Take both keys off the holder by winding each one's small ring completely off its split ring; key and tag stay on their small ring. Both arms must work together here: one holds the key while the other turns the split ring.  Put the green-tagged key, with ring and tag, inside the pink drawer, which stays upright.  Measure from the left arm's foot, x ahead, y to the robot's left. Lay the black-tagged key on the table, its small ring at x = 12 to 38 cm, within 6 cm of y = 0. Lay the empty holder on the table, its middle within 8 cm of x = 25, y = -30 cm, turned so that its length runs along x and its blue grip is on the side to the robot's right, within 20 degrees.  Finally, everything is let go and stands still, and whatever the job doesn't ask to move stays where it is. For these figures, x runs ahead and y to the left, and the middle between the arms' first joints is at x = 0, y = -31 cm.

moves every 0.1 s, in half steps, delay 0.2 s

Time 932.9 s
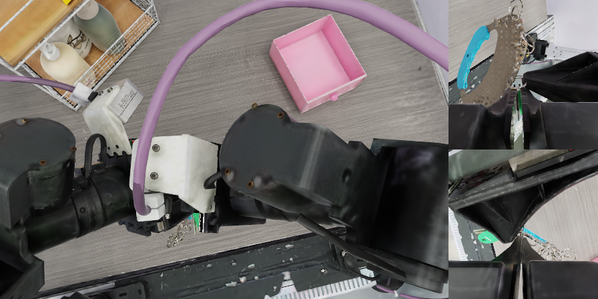C580 R492605257427568507505495600002 L492607255572561533566425492005

R504502501 L511490496483532464496
L511488496487530465496
L509488496489528467496
L509490496495522476496
L507490497499518484496
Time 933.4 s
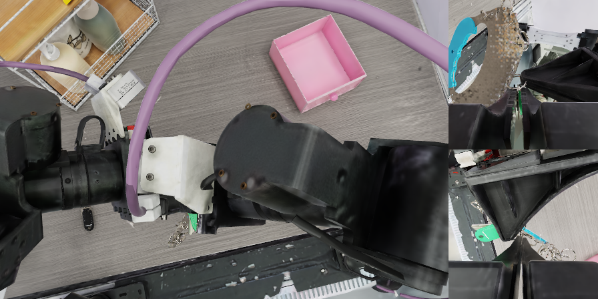C580 R492605257429570507505495600002 L492606255585549516551414495005

L507490497502512488496
L504492499502510490496
L504494501502508492496
L504494501502508492496
L504494501502506492496
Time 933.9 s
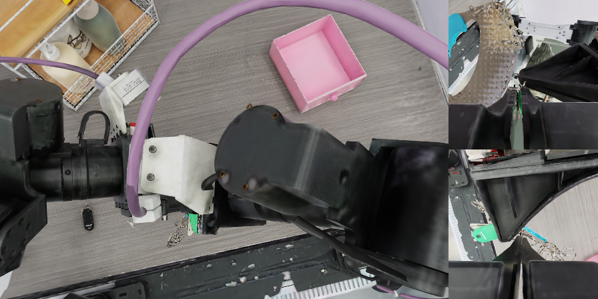C580 R493604257429570508505495600002 L493606255589545510545411495005

L502494500501504494496
L502494500
L502494500
R498504500 L502496500
R498504500 L502496500
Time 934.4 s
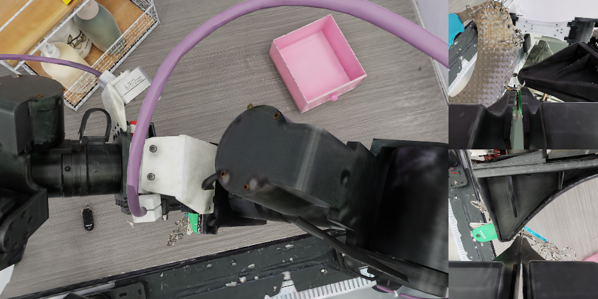C580 R493604257429570508506494600002 L493606255590542508543410494005

R498504500 L502496498
R498504500 L502496498
R498504500 L502496498
R498504500
R498504500
R498504500
R498504500
R498504500
R498504500
R498504500
R498504500
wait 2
R498504500498498498514
R498504500498498498509
R498502500498498498507
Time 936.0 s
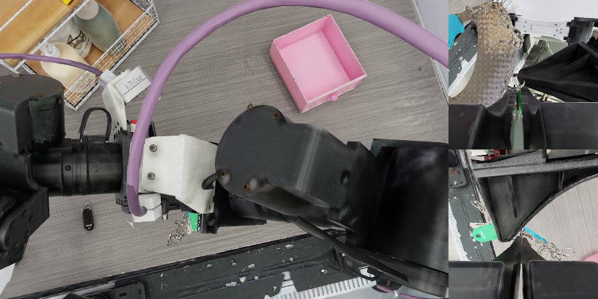C580 R493604257429570509506494600002 L493606255590542508542410493005

R501494494
R501486494 L498504502
R501484494 L498504502
R501484494 L498504502
R501486494499498512500 L498504502
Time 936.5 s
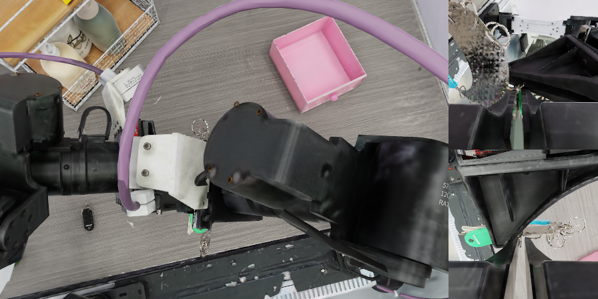C580 R492607258431572508506494600010 L494604255591540507540409493005

R503486495500498520500 L498506502
R503488495502498531500 L498506502
R503488495500500537500 L498506502
R498482498503500546500 L498506502
R496476507504504550500 L498504502
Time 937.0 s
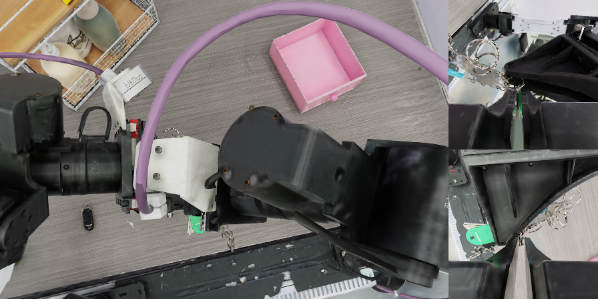C580 R493608257427569506504495600010 L494604255591540507540409493005

R494474511503506552500 L498504500
R493472515503508554500
R491472514503506556500
R493474515502506558500
R493472515502506558500 L499500496
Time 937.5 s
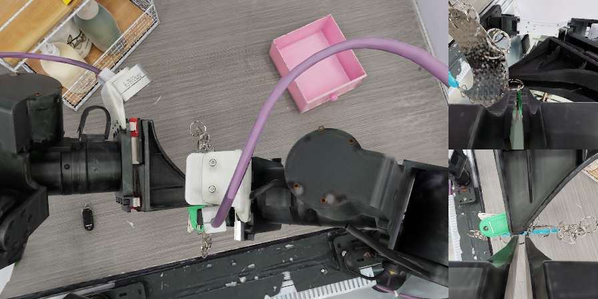C580 R494609254413550504503497600010 L493605256591541509542409493005

R493470515502506560500 L499498496
R493466515500504559500 L499498496
R493468515500504559500
R495466515500504557500
R497466514501504555500
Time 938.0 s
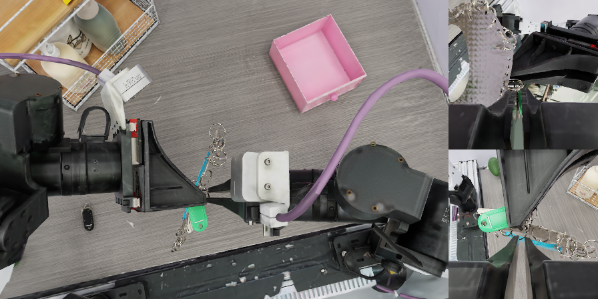C580 R494610255403524503503499600010 L493605255591542509542410494005

R501466513499506553500
R503464513499506553500
R505464513500506549500
R507464514500506547500
R509464516501508535500
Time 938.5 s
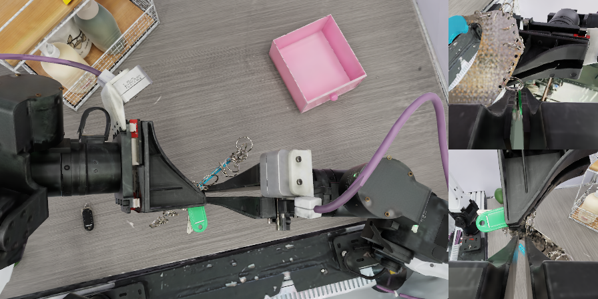C580 R492611255400501501501502600010 L493605255590542508542410494005

R509470516499508524500
R508478518499510516500
R508488518498510512500
R508492518498510510500
R508494518498512508500 L502504502
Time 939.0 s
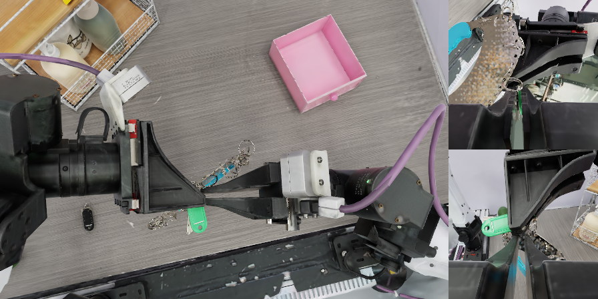C580 R492607254401484498498501600010 L493605255591541509542409493005

R506494518499510506500 L500504502
R505496515497510504500 L500504502
R504496511498508502500 L500506502
R503498507 L502506502
L502504500
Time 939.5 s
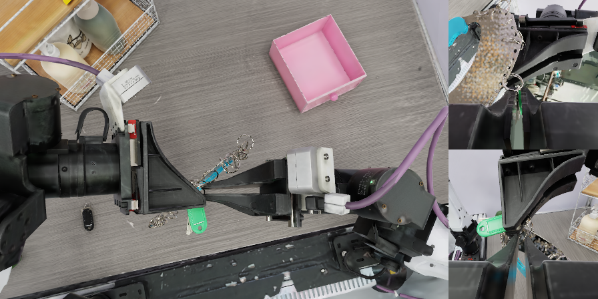C580 R492607256402481501501502600010 L493604255591541509542409493005

L502504502
L500504502
R500504498 L500504502
R500506498 L500504502
R500506498 L502504502
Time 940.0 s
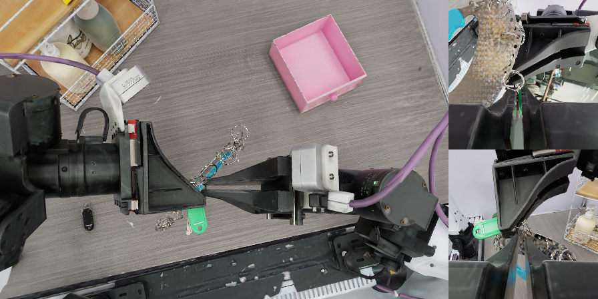C580 R493606257402480504504502600010 L493604255591541509542409493005

R498506498 L502504502
R498506498 L502504502
R498506498 L500504502
R498506498
R500504498
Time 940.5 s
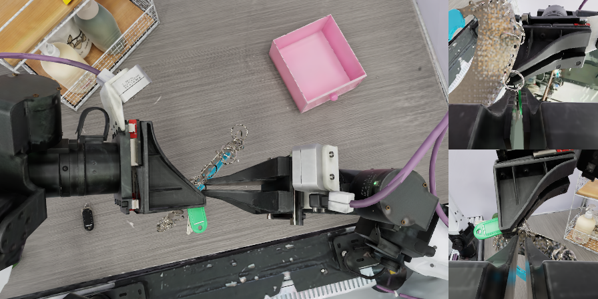C580 R493606257402480504504502600010 L493605255591541508542409493005

R500504500
R500504498
R498504498
hold
hold
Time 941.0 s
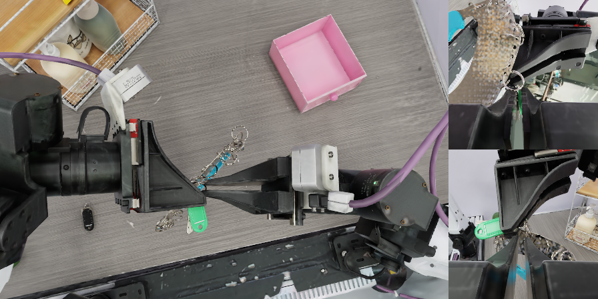C580 R493606257402481504503503600010 L493605255591541508542409493005

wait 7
R504500501
R508500502
R510500500
R513500499
R512500501
R510500502
R507500504
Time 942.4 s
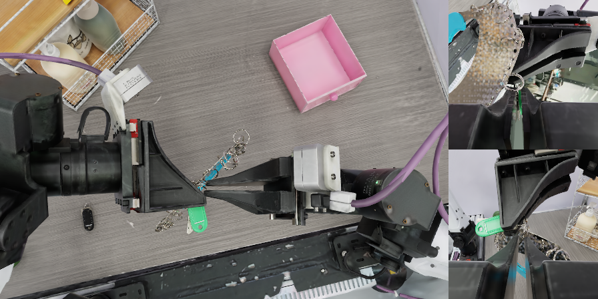C580 R494606257402481504503502600010 L493605255591541508542409493005

R505502505
R504502501
hold
R501502496
hold
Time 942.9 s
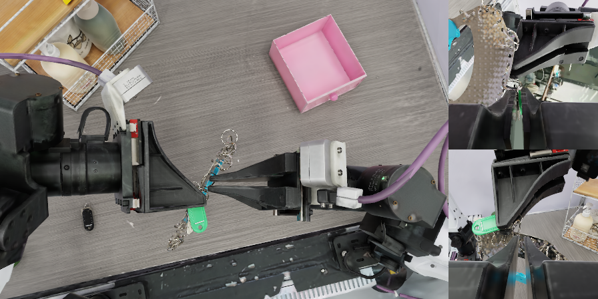C580 R495606258402481504504502600010 L493605255591541508542409494005

hold
hold
hold
hold
hold
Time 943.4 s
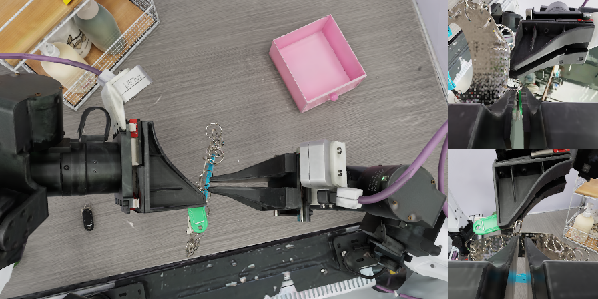C580 R495606258402481504503502600010 L493605255591541508542409494005

hold
hold
hold
hold
hold
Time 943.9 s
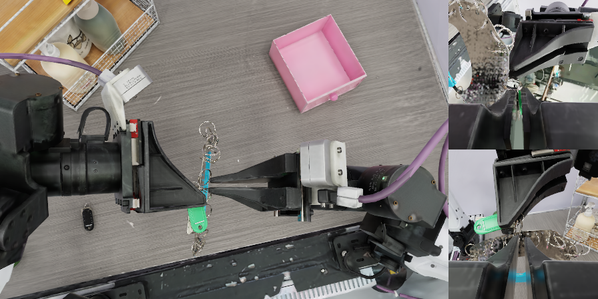C580 R495606258402481503503503600010 L493605255591541508542409494005

hold
hold
hold
hold
hold
hold
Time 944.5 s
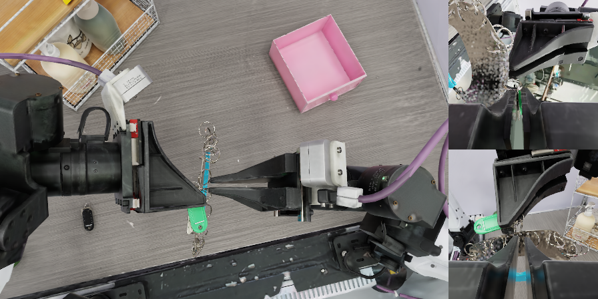C580 R495606258402481503503503600010 L493605255591541508542409494005

hold
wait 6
R499500494500500498500
R498502489501500494500
R497504487500502492500
R492500488502504490500
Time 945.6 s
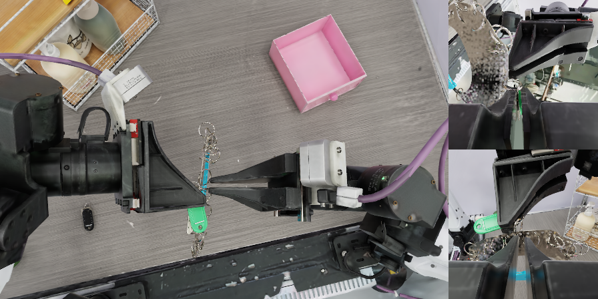C580 R495606258402481503503503600010 L493605255591541508542409494005

R489494492503502495500
R486486497505504497500
R487476503506504501500
R485470505507502504500
R484470507507502506500
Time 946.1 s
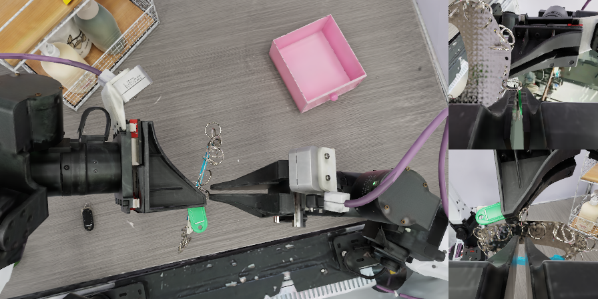C580 R495610256401488504503505600010 L493605255591541508542409494005

R484472507507502506500
R487470505507502506500
R487464505507502508500
R489462504509502508500
R489462504509502508500
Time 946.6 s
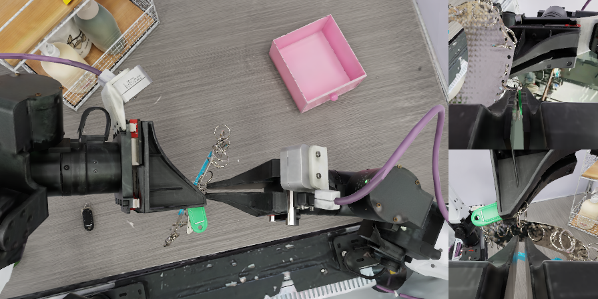C580 R494611256401490504504506600010 L493605255591541508542409494005

R491464502509502508500
R491464502509502508500
R493468503507502508500
R496476501505502505500
R498486502
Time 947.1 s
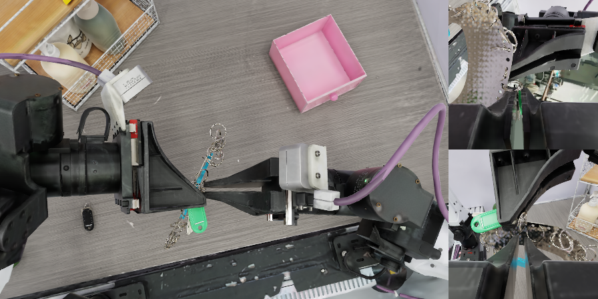C580 R493609256401488504504504600010 L493605255591541508542409493005

R498494500
R500496500
hold
hold
hold
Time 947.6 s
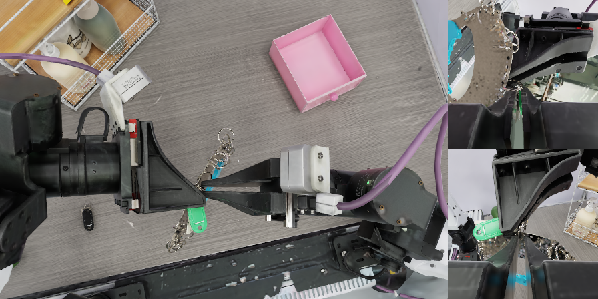C580 R492607257401487505505502600010 L493605255591541508542409493005

hold
hold
hold
hold
hold
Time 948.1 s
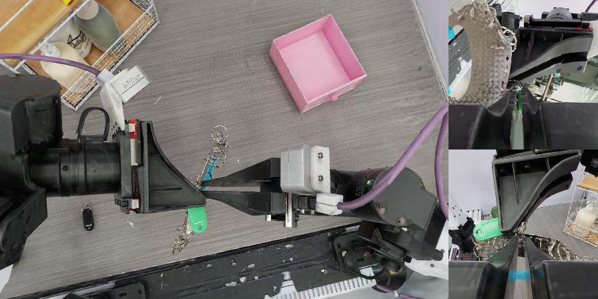C580 R492607257401487505505502600010 L493605255591541508542409493005

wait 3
R500500500500500502489
R500502500500500500489
R500506500500500500494
R500508500
R500506500
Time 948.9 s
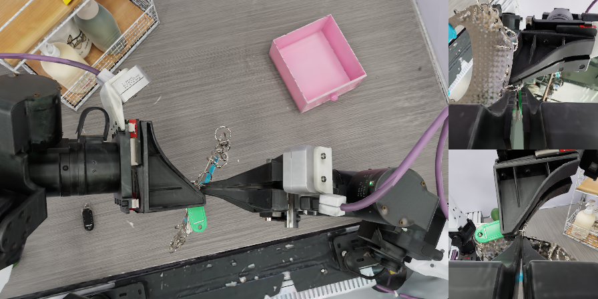C580 R492606257401485505505502600003 L493605255591541509542410493005

R500506500
R500506500
R500508500
R500506500
R500506500
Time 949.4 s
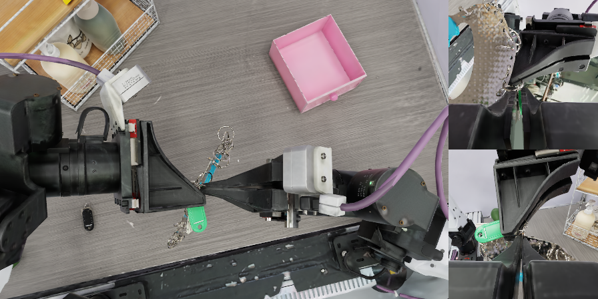C580 R492606257401485505505502600002 L493605255591541509542410493005

R500506500
R500506500
R500506500
R500506502
R500506502
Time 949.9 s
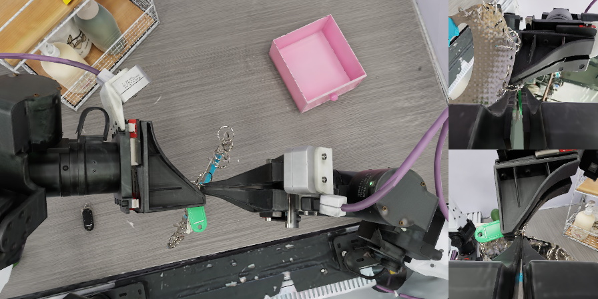C580 R492606257401485505505502600002 L493605255591541509542410493005

R500506500
R500506500
R500506500
R500506500
R500506500
R500506500
R500506500
R500504500
R500504500
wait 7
R500504500501496506498
R500504500503492515498
R500504500505488526498 L500500498
R498502498505482534498
